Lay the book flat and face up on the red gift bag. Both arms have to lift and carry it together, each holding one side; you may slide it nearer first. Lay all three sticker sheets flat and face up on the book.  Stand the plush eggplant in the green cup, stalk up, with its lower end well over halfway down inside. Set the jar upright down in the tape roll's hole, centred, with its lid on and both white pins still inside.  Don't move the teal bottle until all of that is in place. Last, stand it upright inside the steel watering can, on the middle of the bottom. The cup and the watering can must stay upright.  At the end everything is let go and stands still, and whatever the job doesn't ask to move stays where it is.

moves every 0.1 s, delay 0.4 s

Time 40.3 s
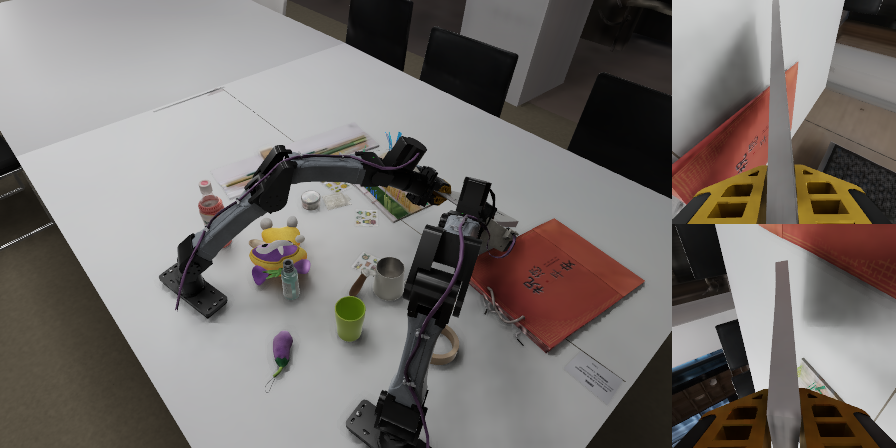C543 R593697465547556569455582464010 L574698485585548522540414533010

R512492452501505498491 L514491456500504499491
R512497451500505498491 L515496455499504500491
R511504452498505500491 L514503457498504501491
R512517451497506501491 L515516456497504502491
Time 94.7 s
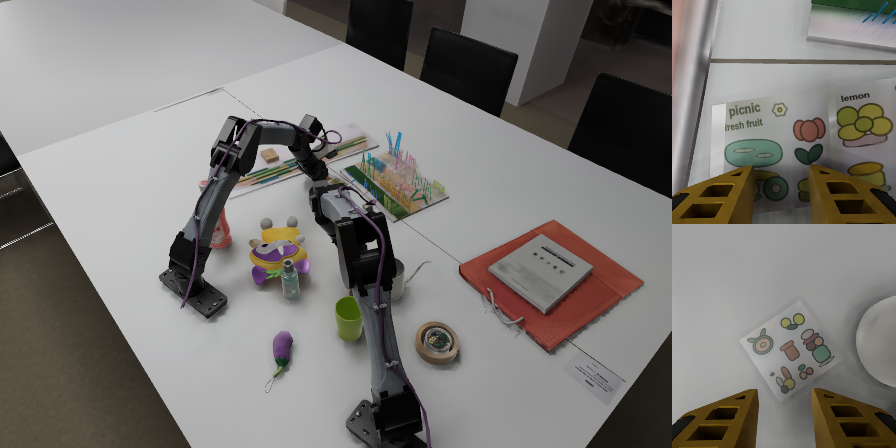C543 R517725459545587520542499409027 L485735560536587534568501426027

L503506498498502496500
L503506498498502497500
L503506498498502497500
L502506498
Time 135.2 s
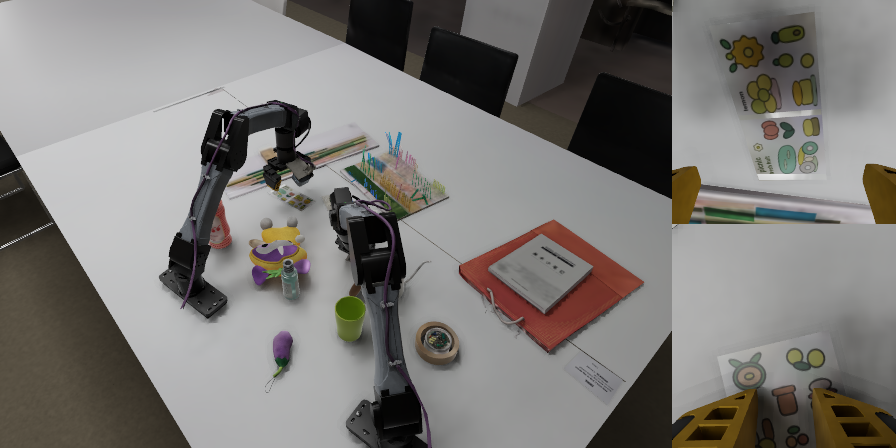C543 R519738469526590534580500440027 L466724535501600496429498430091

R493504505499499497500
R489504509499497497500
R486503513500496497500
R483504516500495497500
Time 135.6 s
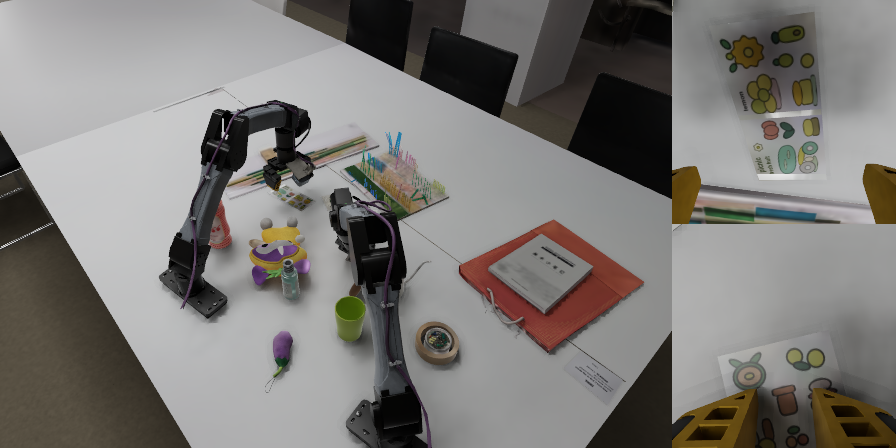C543 R519738469525590535580501440027 L466724535501600496429498430091

R482504515500494497500
R482504515499493497500
R482504514499492497500
R482502515499492497500
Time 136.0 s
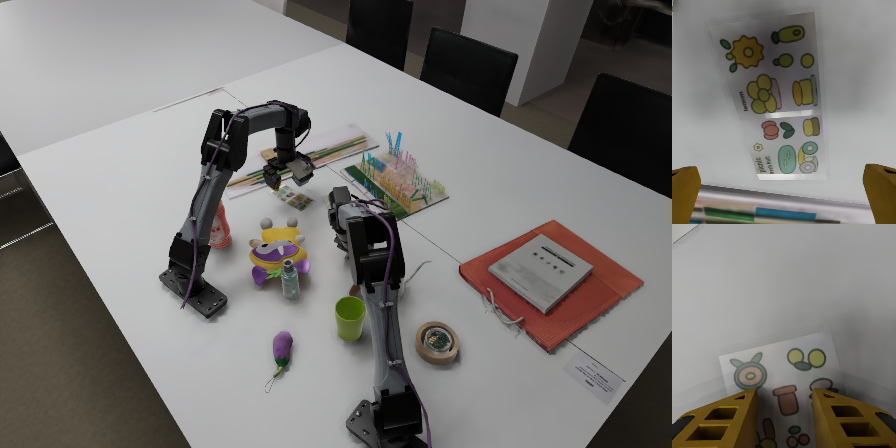C543 R518738471525590536580501441027 L466724535501600496429498430091

R482500515500492497500
R485500511500494497500
R489500507499496497500
R491489504499497497500
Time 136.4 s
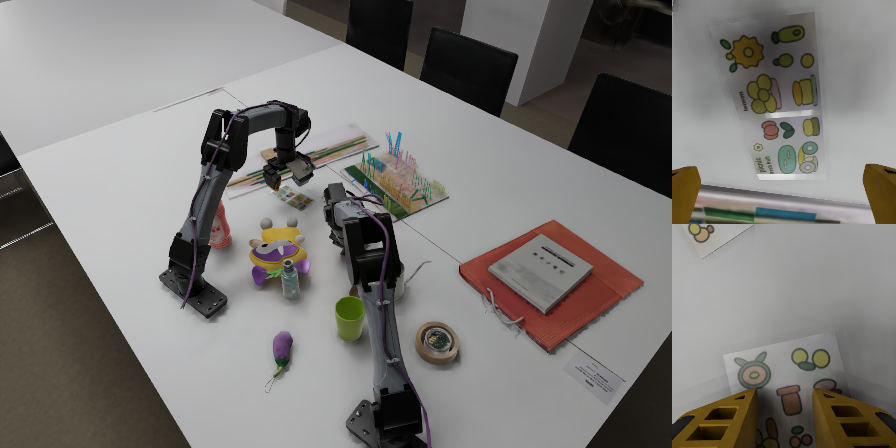C543 R515738475524590537583502444027 L466724535501600496429498430091

R492478503500497497500
R497463487503492496540
R503449472507488494540
R504449476508489494540
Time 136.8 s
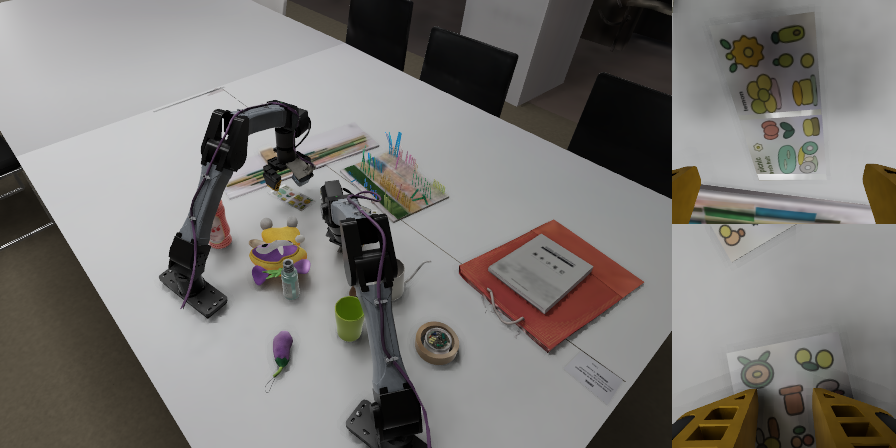C543 R512738478522590538585501448027 L466724535501600496429498430091

R500449500512493496528
R495455524516496498519
R496466522513498498506
R497468519512498497500
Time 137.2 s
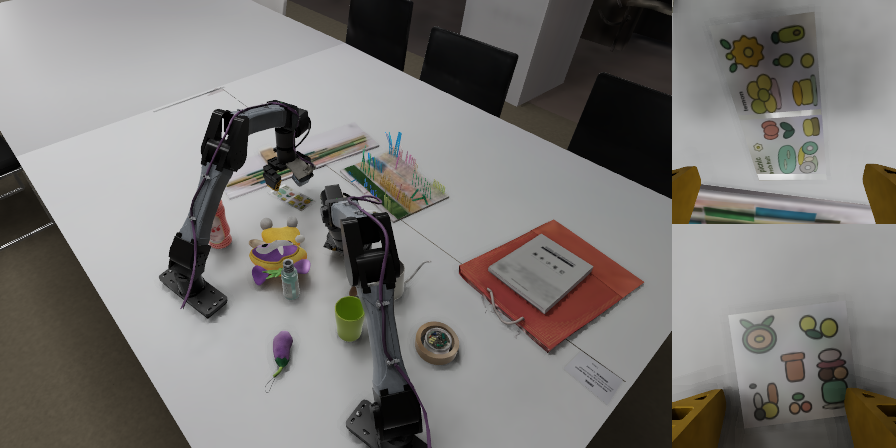C543 R513737466521593531589496454070 L466724535501600496429498430091

R497468518512499497500
R498469517511499497500
R499472514510500498500
R501478511507501498500
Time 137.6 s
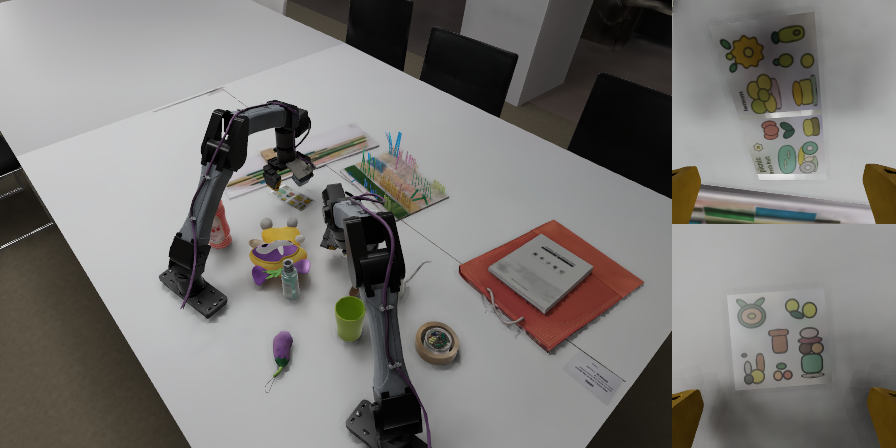C543 R513733465520592535590497457092 L466724535501600496429498430091

R502487507504501499500
R502495504
R501502499
R501503499
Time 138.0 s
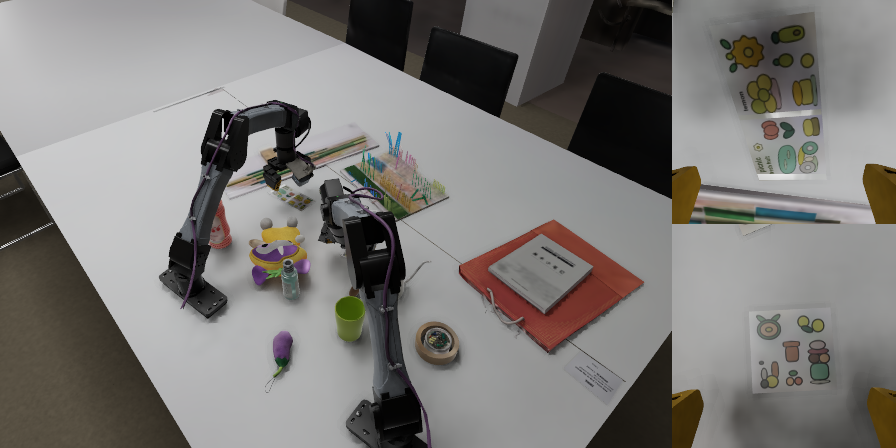C543 R512728468520589541591499459092 L466724535501600496429498430091

R500503499
R500503499
R500503499
R500503498
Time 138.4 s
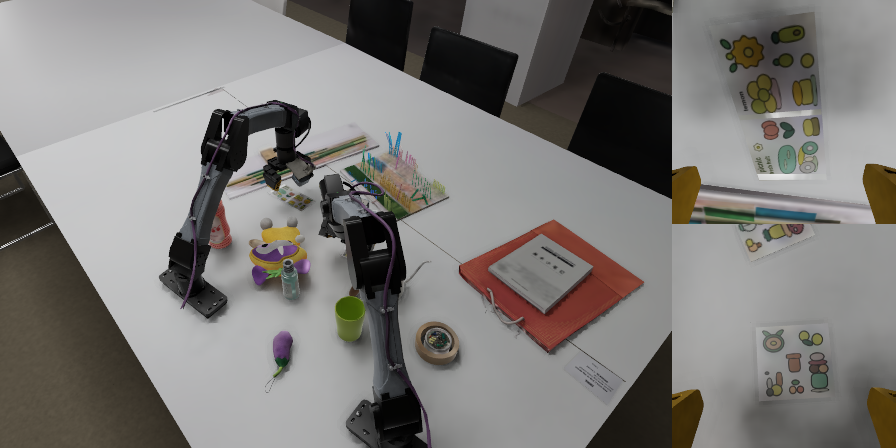C543 R512725470521587544591499458092 L466724535501600496429498430091

R500503498
R500503498
R500503498
R500503499
R503513501499499500500
R506522503499498500500
R507529505499497500500
R506535504499496500500
R508540502497496500500
R508541500496497500500
R506540499495498500500
R504539497495498501500
R503538495495499501500
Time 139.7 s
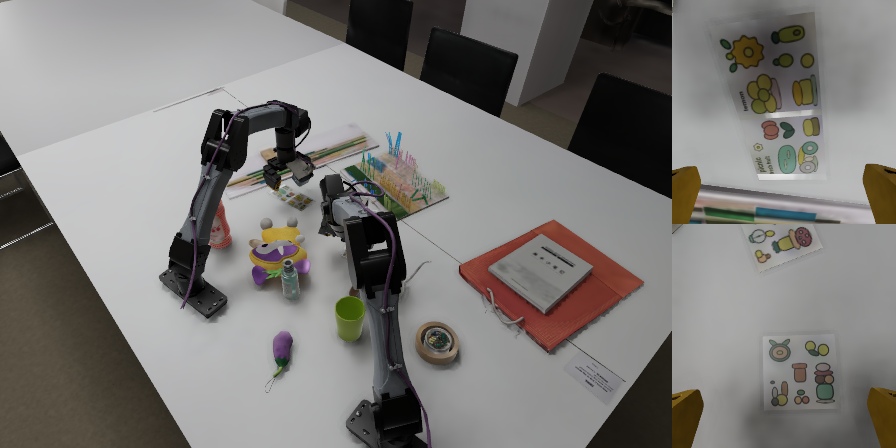C543 R512725473520585548592500461092 L466724535501600496429498430091

R504539495495499501500
R505539494495499500500
R504538494495499500500
R505534493495500501500
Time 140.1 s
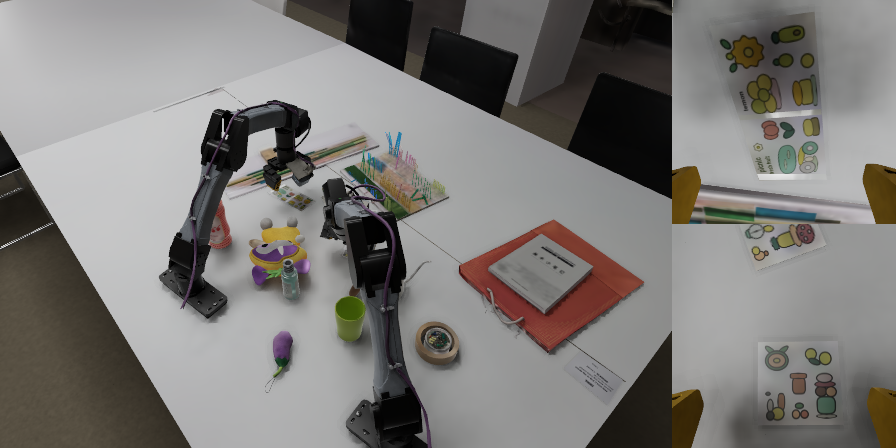C543 R513729474520585548593500462092 L466724535501600496429498430091

R505531494495500501500
R505530494495500501500
R505530494495500501500
R505530493495500501500
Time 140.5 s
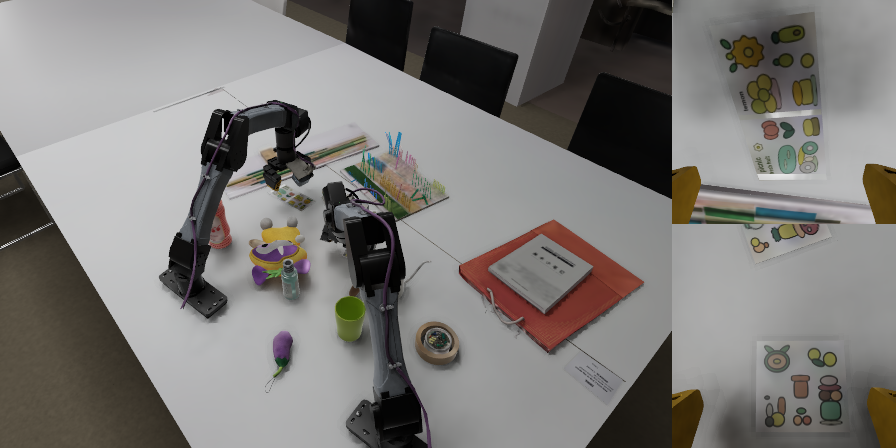C543 R513731474519585548593500463092 L466724535501600496429498430091

R504526493495500500500
R502516495497500500500
R500504500
hold
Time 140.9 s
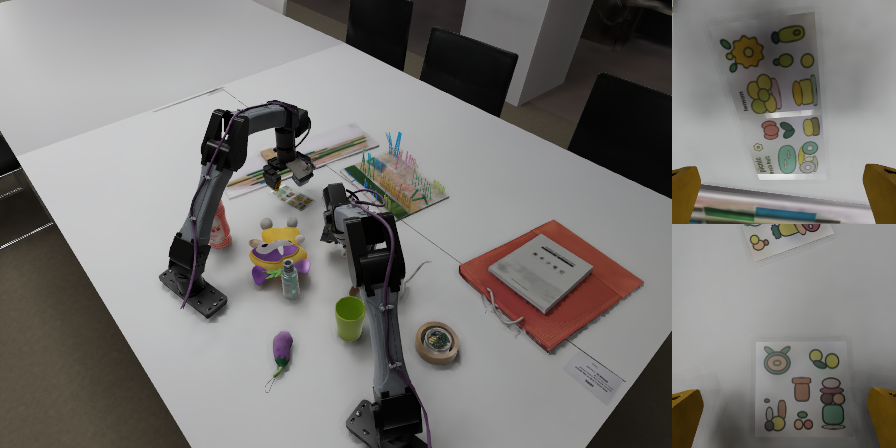C543 R513734474519586548593500463092 L466724535501600496429498430091

hold
hold
hold
hold
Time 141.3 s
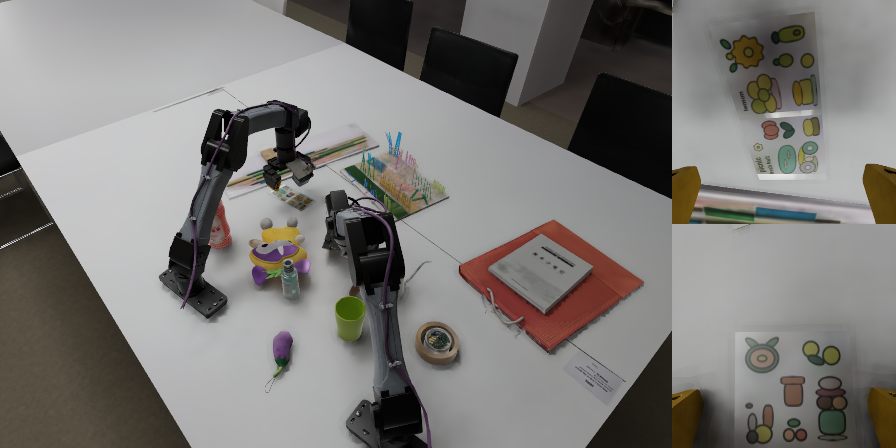C543 R514739472519587545593499463092 L466724535501600496429498430091

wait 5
R500503499
R500505499
R500505499
R500505499
R500505498
R500505498
R500505498
R500505498
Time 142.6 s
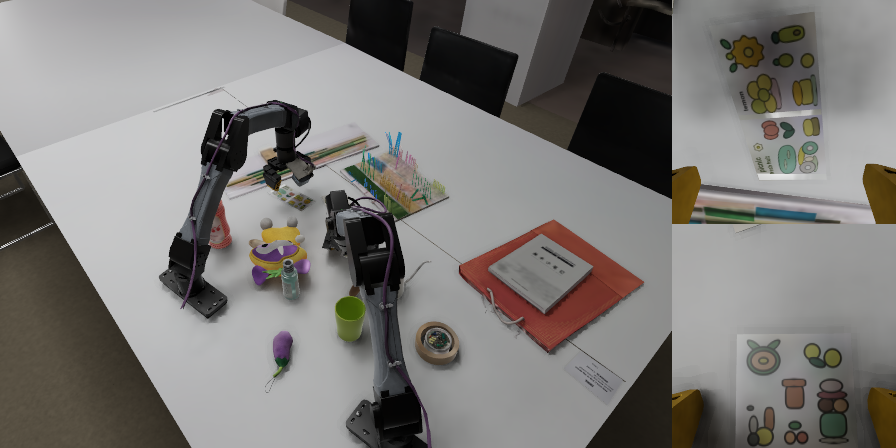C543 R514739473519587546593499463092 L466724535501600496429498430091

R499505497
R500505497
R500505497
R499505497
R499505497
R499505497
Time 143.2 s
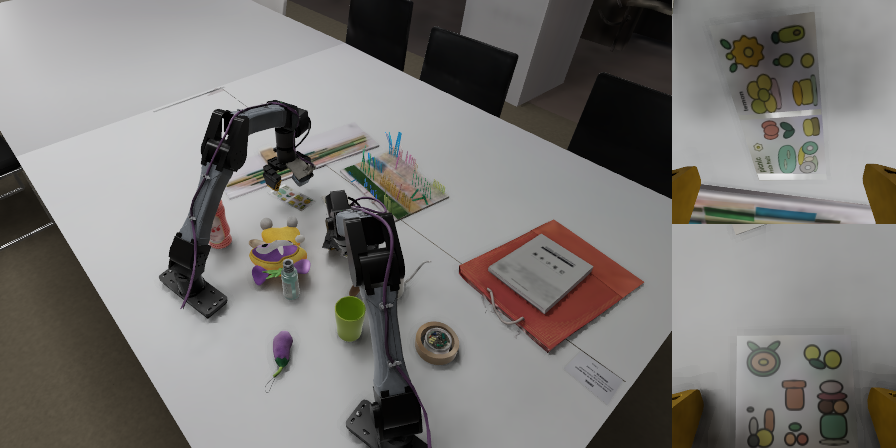C543 R514739473519587546593500463092 L466724535501600496429498430091

R499504497
R499504497498500500467
R499504497498500500467
R499504496498499501481
R499504496497499501493
R499504496497499501493
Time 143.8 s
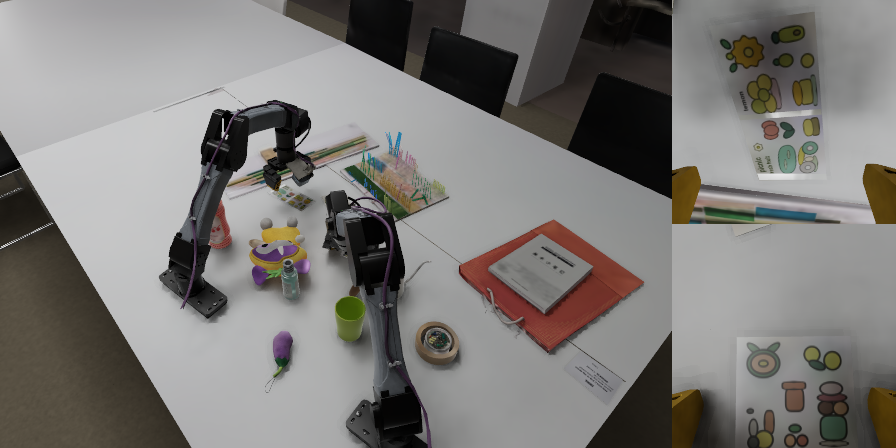C543 R514739473520586547593499463085 L466724535501600496429498430091

R499504496497500500493
R499504496
R500504496
R499504496
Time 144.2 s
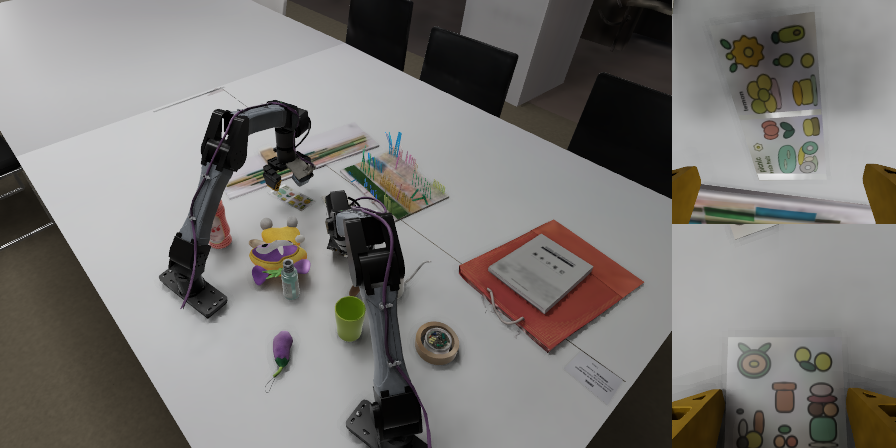C543 R515739474520586547593499462067 L466724535501600496429498430091

R499504496
R499504496
R499504496
R499504496
R499504496
R499504496
R499504496
R499504496
R499504496
R499504496
R499489495
R499474495
R513464501498501501490
R527455507498503501490
R540453512501506500490
R547453516504507500490
R546458514504506499490
R531463511504503499490
R530463511505502499490
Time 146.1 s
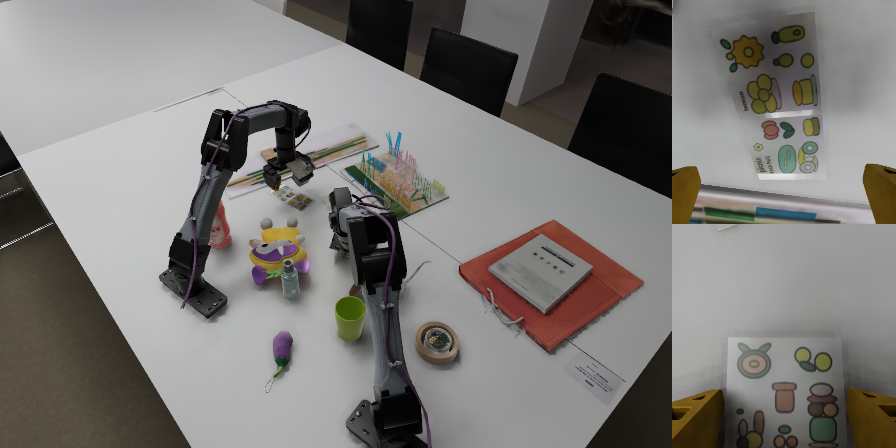C543 R518736472520589542592498461067 L466724535501600496429498430091

R533465510505503499490
R541463510505504499490
R535462512506504499490
R536463510506504498490
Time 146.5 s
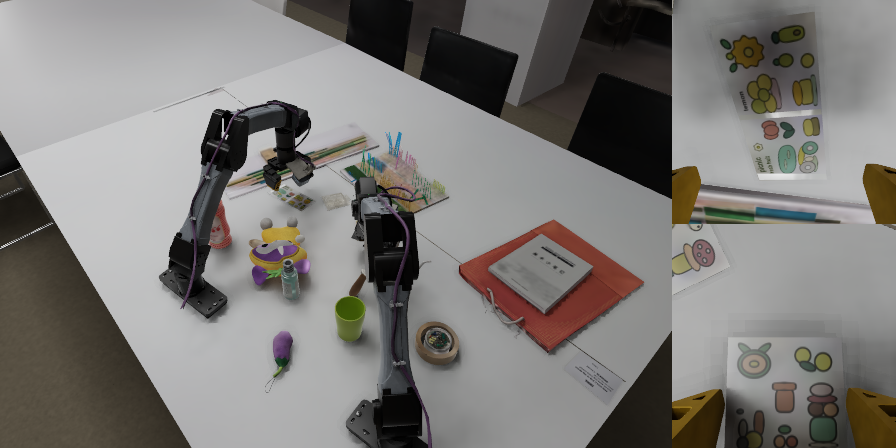C543 R533732474523589539588498453067 L466724535501600496429498430091

R535466507505503498490
R540467506504503498490
R535467507505503498490
R537467506505504498490
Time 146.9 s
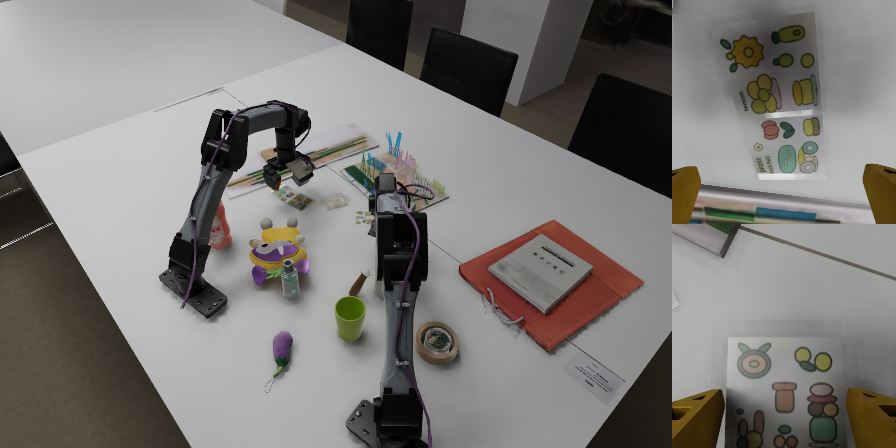C543 R544730475525589538585498448067 L466724535501600496429498430091

R537467504505504498490
R541466503505504498490
R536466504506503498490
R537466502506503498490
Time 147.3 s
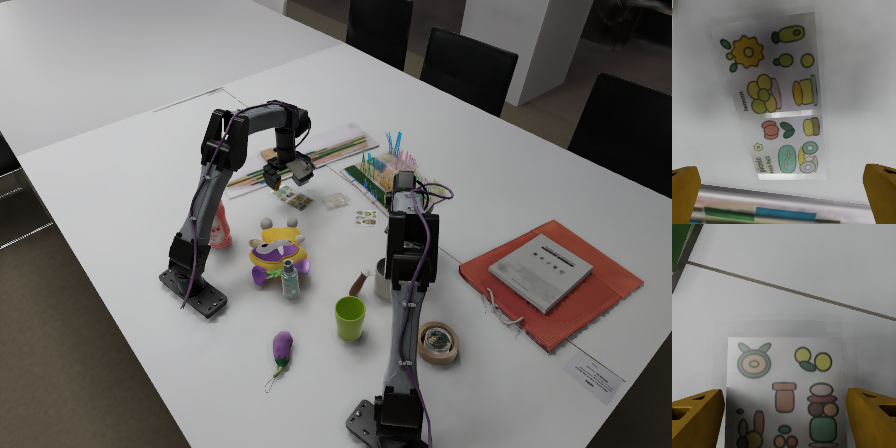C543 R555729474527589536582498443067 L466724535501600496429498430091

R537467501505503498490
R541466501506504497490
R535466502506503497490
R536467500505503497490
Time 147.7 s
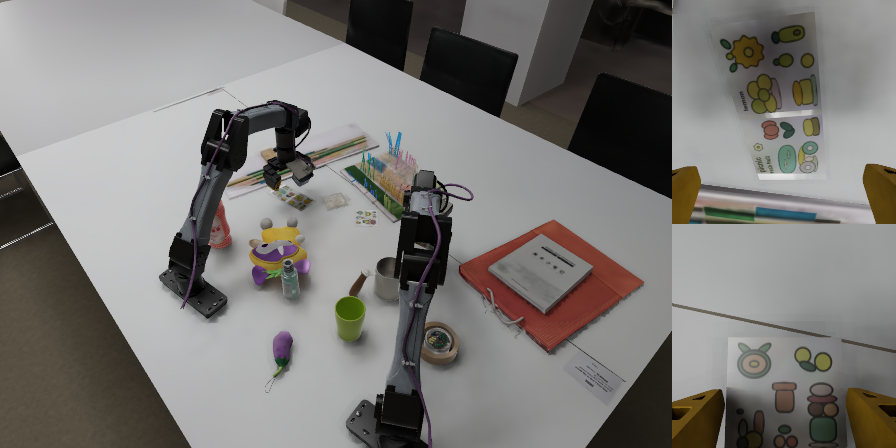C543 R567728473529590534579498438067 L466724535501600496429498430091

R537466499505503497490
R542466498505504497490
R536466498505503497490
R537467495505503497490
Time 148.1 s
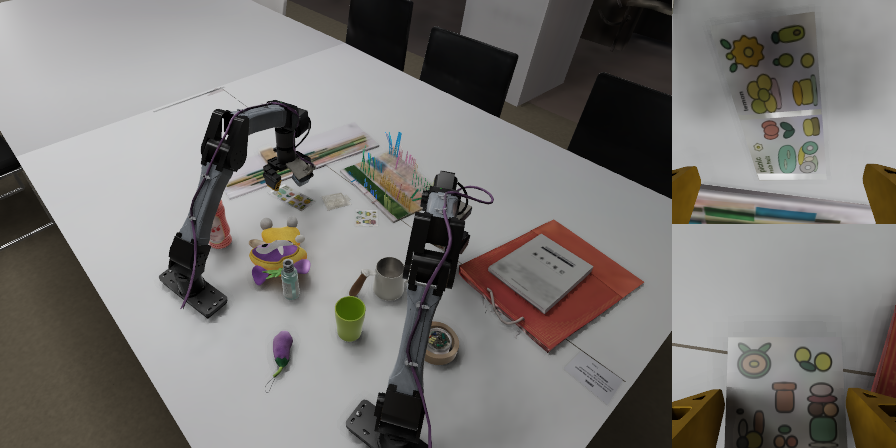C543 R577727470530590532575498434067 L466724535501600496429498430091

R536467494505503497490
R541466492505504496490
R535465495506503496490
R535464493506503496490
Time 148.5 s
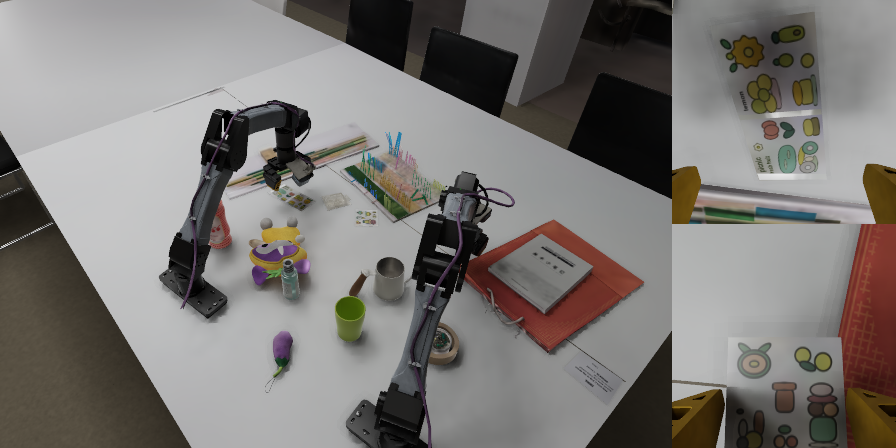C543 R590726467532590530571498430067 L466724535501600496429498430091

R535462491506503496490
R537459490506503495490
R533459493506503495490
R529462492505502495490
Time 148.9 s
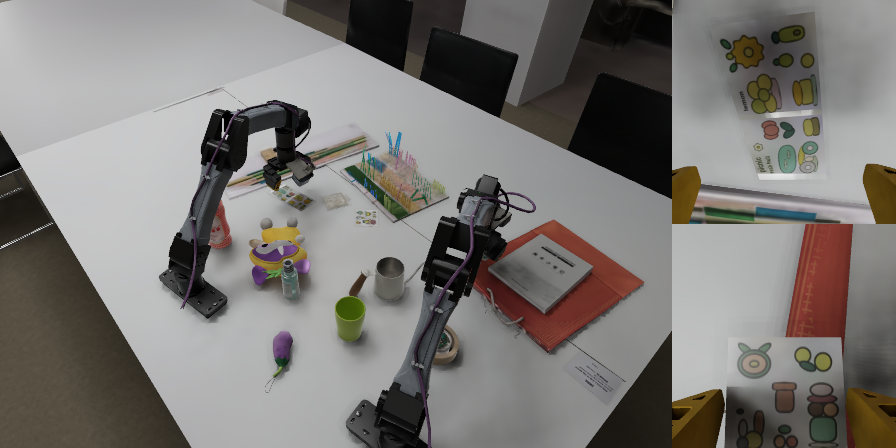C543 R600725463534590528567498426067 L466724535501600496429498430091

R523466493505501495490
R520469493504501496490
R519469493504501496490
R517470494504501496490
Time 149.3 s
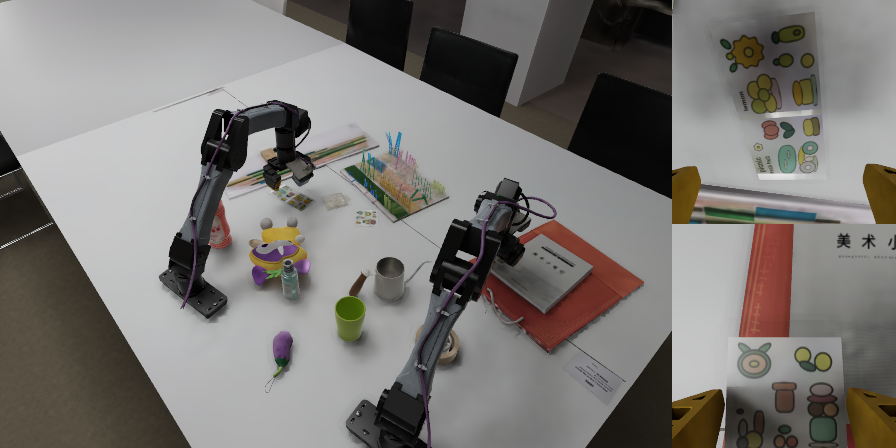C543 R610723458535590527563499422067 L466724535501600496429498430091

R514470496504501496490
R512470497504500496490
R511470498504500496490
R511470497504500496490
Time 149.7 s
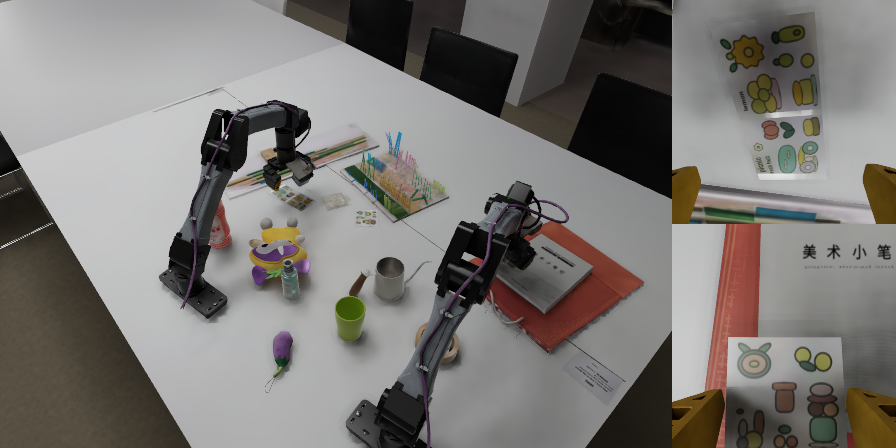C543 R616723454536590526561499421067 L466724535501600496429498430091

R512471497504500496490
R510471498504500496490
R508471500504500496490
R506471501504500496490
